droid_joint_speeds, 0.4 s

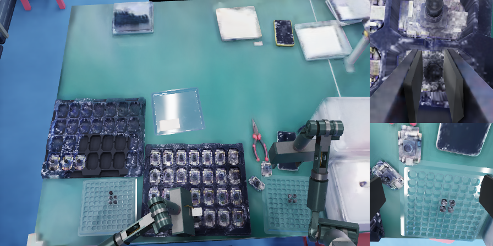R joints -70 73 99 -111 17 133 -5, 426 -414 131, -1 1 -100, 3 -100 -1, 80. L joints -90 -107 158 -100 -3 91 20, 272 -80 37, 1 -44 -90, -100 -4 0, 16. Camera 31 -48 1245, 46 -1 -89, -5 -100 -2

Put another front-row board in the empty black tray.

[0.00, 0.00, 0.00, 0.00, 0.00, 0.00, 0.00, 0.00, 0.00, -0.01, 0.01, -0.02, 0.00, 0.03, -0.01, 0.89]
